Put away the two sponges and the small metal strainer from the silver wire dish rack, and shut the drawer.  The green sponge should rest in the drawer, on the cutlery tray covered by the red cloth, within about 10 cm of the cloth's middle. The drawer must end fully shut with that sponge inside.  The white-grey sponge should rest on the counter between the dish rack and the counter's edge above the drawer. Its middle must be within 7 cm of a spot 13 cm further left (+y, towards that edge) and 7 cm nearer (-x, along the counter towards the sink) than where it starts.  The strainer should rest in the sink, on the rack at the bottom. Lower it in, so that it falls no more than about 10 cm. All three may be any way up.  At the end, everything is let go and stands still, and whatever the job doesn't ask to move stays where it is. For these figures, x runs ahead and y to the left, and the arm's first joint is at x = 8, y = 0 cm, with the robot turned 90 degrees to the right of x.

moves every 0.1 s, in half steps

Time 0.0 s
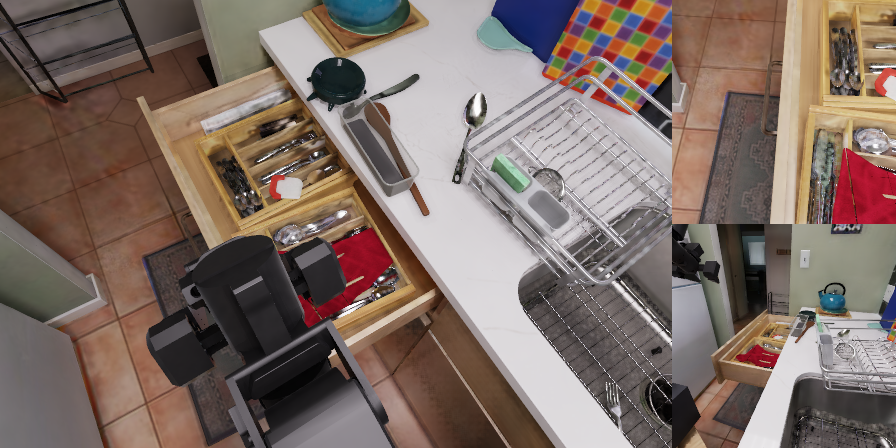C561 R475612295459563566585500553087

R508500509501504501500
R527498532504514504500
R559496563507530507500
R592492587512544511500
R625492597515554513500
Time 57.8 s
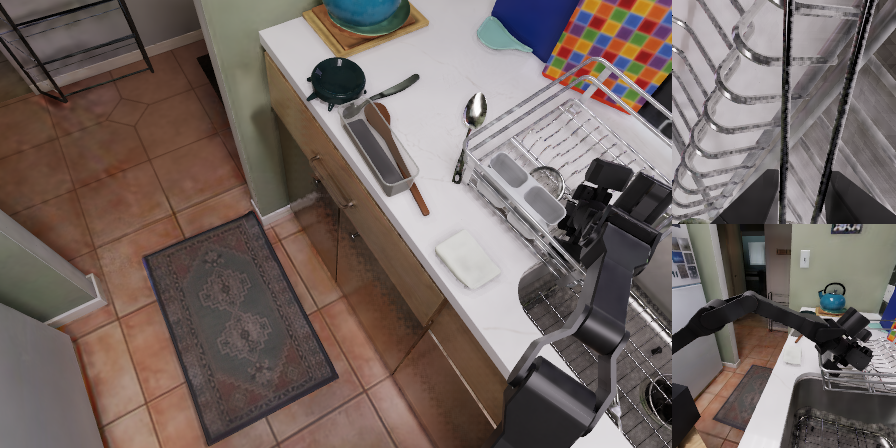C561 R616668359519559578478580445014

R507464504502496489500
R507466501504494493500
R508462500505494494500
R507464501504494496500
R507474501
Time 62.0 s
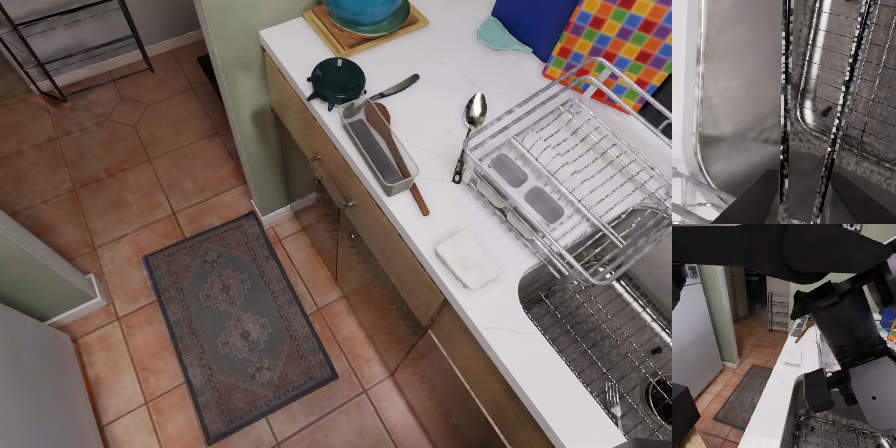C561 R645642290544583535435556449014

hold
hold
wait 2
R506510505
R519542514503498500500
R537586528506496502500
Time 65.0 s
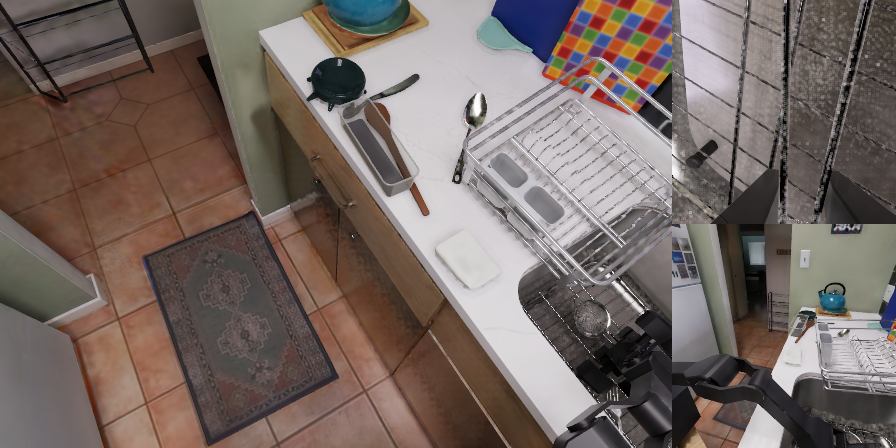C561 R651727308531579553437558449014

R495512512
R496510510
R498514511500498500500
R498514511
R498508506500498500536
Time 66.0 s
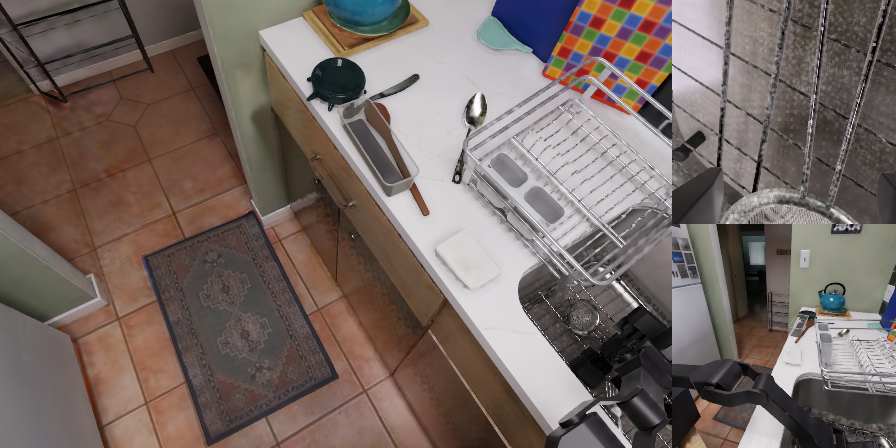C561 R650730311529579554437558449050

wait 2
R497492495
R494480489
R492482488
R495480488500502500500
R494476486
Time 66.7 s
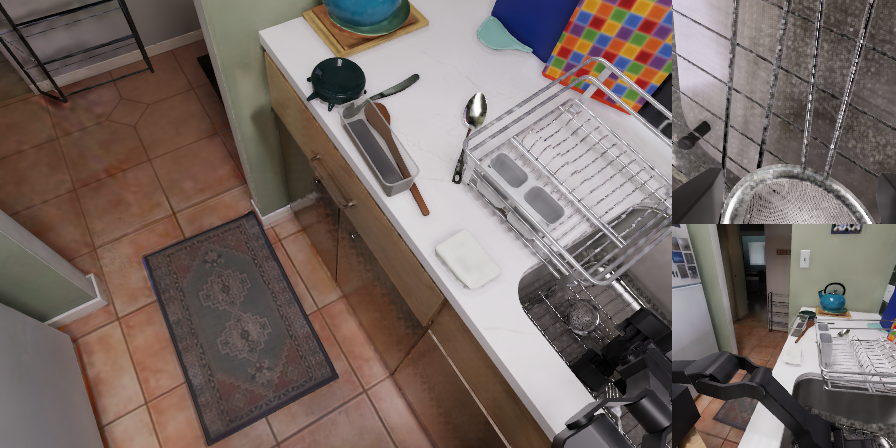C561 R648726308529579554437558449050

R491474486
R495476488
R497488495
hold
hold
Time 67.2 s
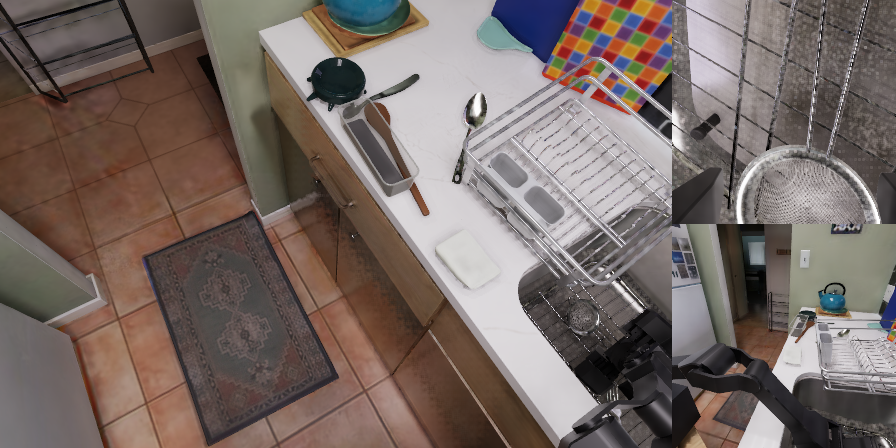C561 R648722307529579554437558449050

hold
R499486499
R500446494493498499500
R494402486487496497500
R485370481483492495500
R474366475481490497500
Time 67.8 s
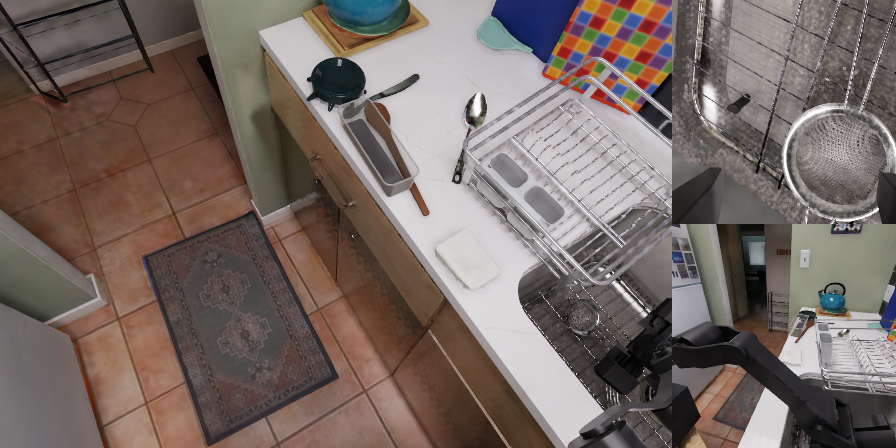C561 R646702304529583548440555442050

R470386473484490500500
R476426479490494499500
R490468491
R497494497
hold
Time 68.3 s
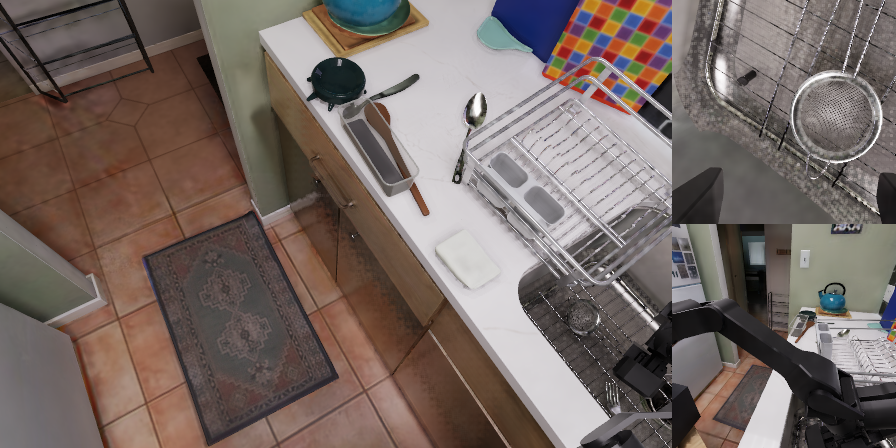C561 R643689301527585544443551436050

hold
hold
hold
hold
hold
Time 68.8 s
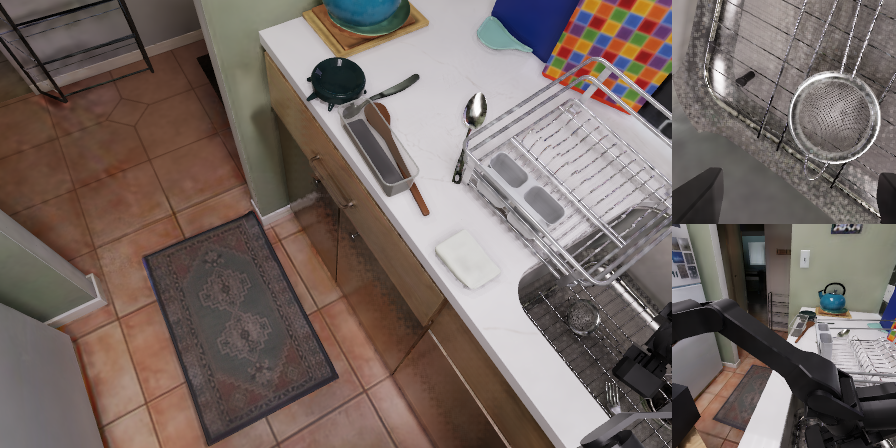C561 R643689301527586544443551436050

hold
hold
hold
hold
hold
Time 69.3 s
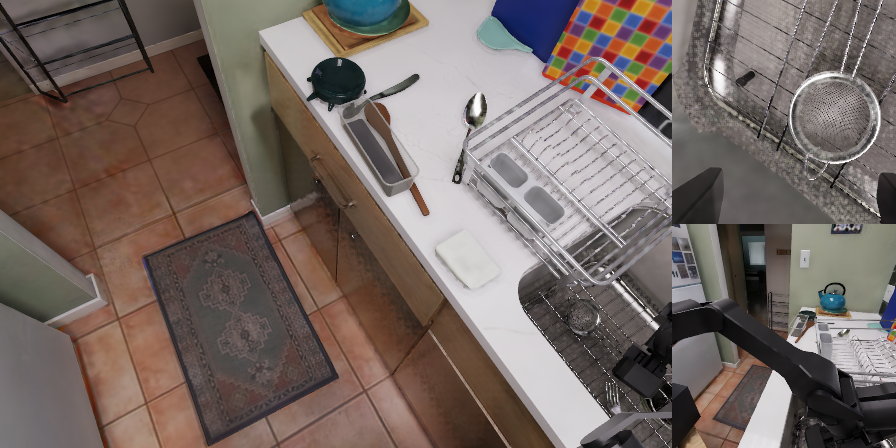C561 R643689301527586544443551436050

hold
hold
hold
hold
hold
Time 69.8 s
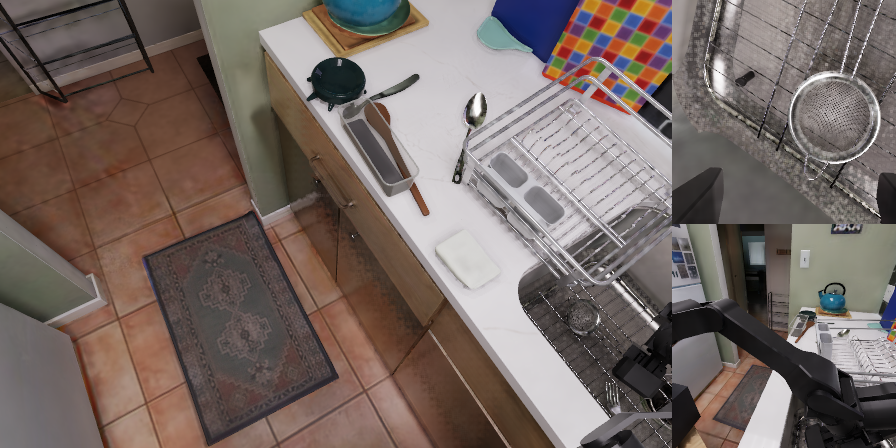C561 R643689301527586544443551436050

done
